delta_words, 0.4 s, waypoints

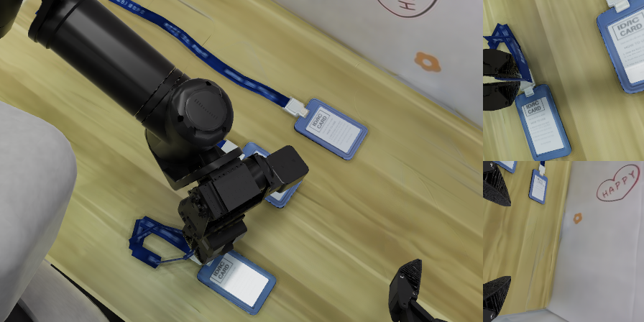R 260 731 89, 29 61 74, 93 0 -37, 92. L -67 913 146, -20 97 -13, 56 1 -83, 2. Camera 946, 0 95 30, 100 0 0

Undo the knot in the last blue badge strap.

L left 78 up 41 away 9 tipnear 4 ccw 27 tipleft 4 close 2
